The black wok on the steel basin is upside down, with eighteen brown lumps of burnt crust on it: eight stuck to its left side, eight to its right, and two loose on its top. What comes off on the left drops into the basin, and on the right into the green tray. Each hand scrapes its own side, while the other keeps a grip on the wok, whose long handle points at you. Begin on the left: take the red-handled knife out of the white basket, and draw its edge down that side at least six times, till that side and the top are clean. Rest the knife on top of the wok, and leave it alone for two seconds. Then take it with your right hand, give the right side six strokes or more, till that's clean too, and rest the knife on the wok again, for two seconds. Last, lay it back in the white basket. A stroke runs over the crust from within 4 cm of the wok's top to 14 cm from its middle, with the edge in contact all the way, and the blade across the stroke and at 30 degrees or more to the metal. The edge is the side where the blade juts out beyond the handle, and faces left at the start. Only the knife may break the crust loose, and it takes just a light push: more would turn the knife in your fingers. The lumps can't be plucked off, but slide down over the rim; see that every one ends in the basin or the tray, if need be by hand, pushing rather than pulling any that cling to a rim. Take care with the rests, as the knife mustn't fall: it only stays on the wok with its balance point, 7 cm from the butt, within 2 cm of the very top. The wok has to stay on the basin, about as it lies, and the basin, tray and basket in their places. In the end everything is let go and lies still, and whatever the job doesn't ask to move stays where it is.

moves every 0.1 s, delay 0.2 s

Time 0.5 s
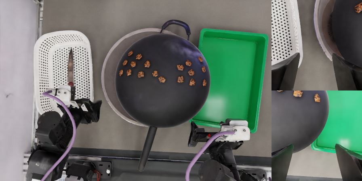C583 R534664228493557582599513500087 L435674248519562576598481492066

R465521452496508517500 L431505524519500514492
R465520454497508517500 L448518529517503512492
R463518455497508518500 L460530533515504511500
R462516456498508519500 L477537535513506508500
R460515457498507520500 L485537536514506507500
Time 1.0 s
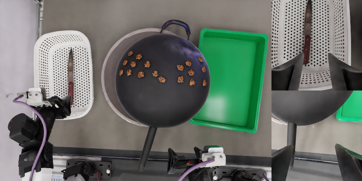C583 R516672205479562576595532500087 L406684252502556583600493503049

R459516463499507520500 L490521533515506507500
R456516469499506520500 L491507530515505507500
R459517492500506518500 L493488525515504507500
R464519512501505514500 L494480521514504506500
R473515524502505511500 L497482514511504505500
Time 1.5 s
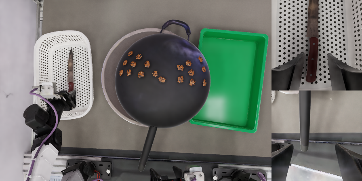C583 R500682187469563571588548497087 L402704258503555583600494500048

R478510527503503508500 L499487509508504504500
R483504516503500505500 L500490507506503503500
R489500508502499502500 L500492505505503502500
R493498503 L500493505504503502500
R496499502 L500495503503502501500
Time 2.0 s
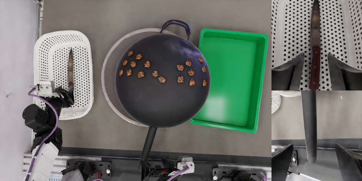C583 R493688193466559573582557492087 L401701261502549587600498499048

R497499503 L500498501
R498498503
R498498502
R498497502 L500502499
R498497501
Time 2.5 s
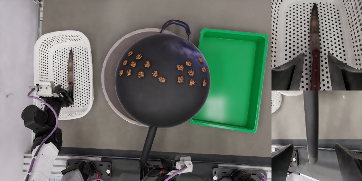C583 R492688193466559573582557493087 L401699263504545589600499496048

R498497501
R498497501
R498496501
R498497501
R499498500
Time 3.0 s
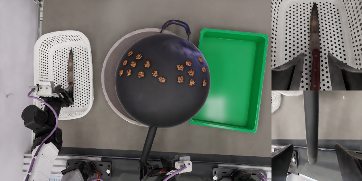C583 R492689193466559573583556493087 L401699263504545589600499496048

hold
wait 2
R495501504501498502500 L498501505502499501500
R489503508500497503500 L496501511505499502500
R487508514500497503500 L496508513506499503500
R490515516499497500500 L497511515507499503500
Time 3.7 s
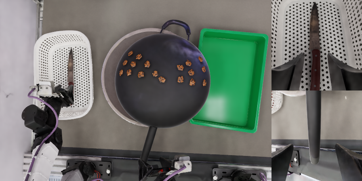C583 R490687194465558573581558494087 L401700263504545589600499496048

R494522514498497498500 L498513514506500502500
R496524513498497497500 L499513513505500502500
R500522509498497497500 L500509511503500501500
R504520506498498496500 L502508507502500501500
R505516501498498497500 L502501506
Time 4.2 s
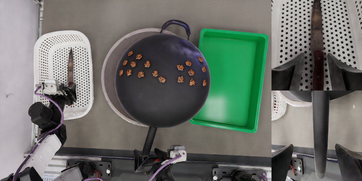C583 R487690202465557574580560493087 L400710265503546589600500497048

R504513498498498497500 L503498505
R504513496498498498500 L503498503
R505513496498498497500 L503498502
R505512496498498498500 L503498502
R506512496498498497500 L503498502
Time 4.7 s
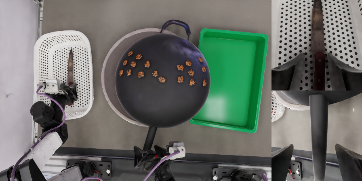C583 R486691204465557575580559493087 L400711266503545589600500497048

R505510497498498498500 L503498502
R503506498 L502499502
R501502499 L501498501
L500499501
hold
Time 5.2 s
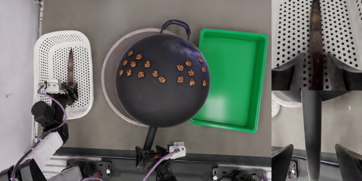C583 R488694203465559573582557493087 L401711266503544590600501497048

R500498500
hold
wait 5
R500498500500500500460 L500500500500500500460
R500498501500500500460 L500500500500500500460
R500498500500500500460 L500500500500500500464
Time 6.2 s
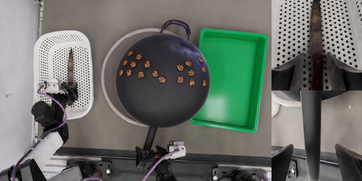C583 R488695203465559573582557493081 L401711266502544590600501497042

R500499500500500500460 L500500500500500500478
R500499500500500500460 L500500500500500500478
R501500500500500499471 L500500500500500500478
R502501500500500499471
R501500500500500499470
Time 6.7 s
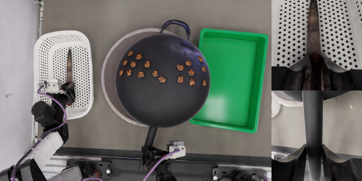C583 R487694203464559573581558493030 L401711266502544590600501497023

R501500500
hold
L500490499
L501479499
L503458497
L503436497
L505417499501500499490
L506410498
L517417491495501491490
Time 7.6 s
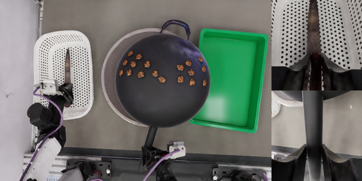C583 R487694203464559573581558493030 L402700265502543590600501497023

L526427483491502484490
L540435476488503473490
L552437472488505466490
L566439469488507457490
L575438467489508451490
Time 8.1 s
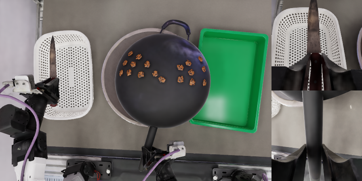C583 R487694203464559573582558493030 L407666266507540591599491496023

L583442467489509447490
L588444467490509446490
L593450470491508448490
L593452474492507451490
L592459479494504456490
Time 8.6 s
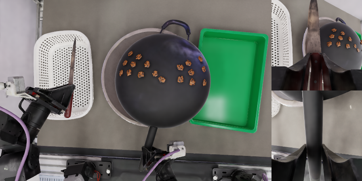C583 R487694203464559573582557493030 L433648258536538585580441492023

L586468487495500460490
L581482496496497466490
L576486503498494469490
L573486509500492472490
L572487513501491473490
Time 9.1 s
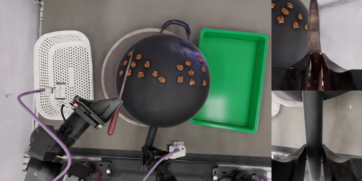C583 R487694203465559573582557493030 L473642248562526574544411494023

L558493514502491476490
L545497514504491478490
L522501513505491482490
L509501512506492486490
L500500510507493489490
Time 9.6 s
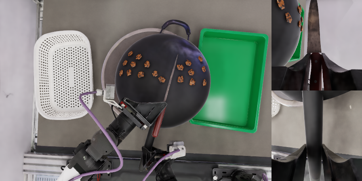C583 R487694203465559573582557493030 L502651246566518573526403501023

L498500507507496491490
L498501504507497493490
L499501503506498494490
L499494503505498495490
L499489503505499495490
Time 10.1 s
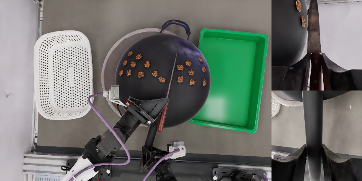C583 R487694203465559573582557493030 L503660248563513577519402501023

L499488502504499496490
L499489502504499497490
L499490502503499497490
L499491502503499498490
L499493502502499498490
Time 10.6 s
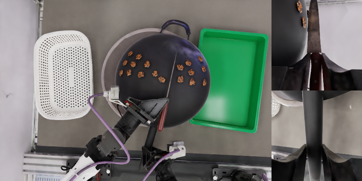C583 R487694203465559573582557493030 L503660249563510577517401499023

L499495502
L499497501
L499498501
hold
hold
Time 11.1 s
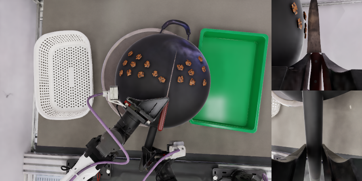C583 R488694203465559573582557493030 L503658249562507578515401497023

hold
L500503500502500498490
L500506500503500496490
L492510501502500497490
L485512503
L471502506501498495490
L460495508501497490490
